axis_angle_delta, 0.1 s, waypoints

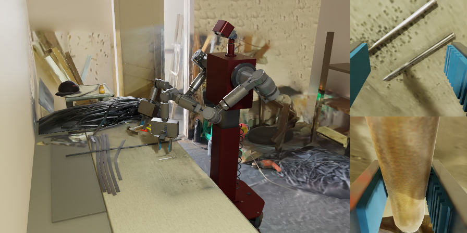R 473 -249 51, 38 15 -91, -39 92 -1, 24. L 445 124 60, 0 -3 -100, 80 -60 1, 53. Camera 952 1677 842, -32 -88 -34, -94 34 0

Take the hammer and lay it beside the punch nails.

right position: 0.0 0.0 -0.1; rotation: 0.78 -0.62 0.02 0.6; gripper: 0.0
left position: -2.0 -4.2 3.9; rotation: -0.23 0.15 0.96 12.5; gripper: 5.2
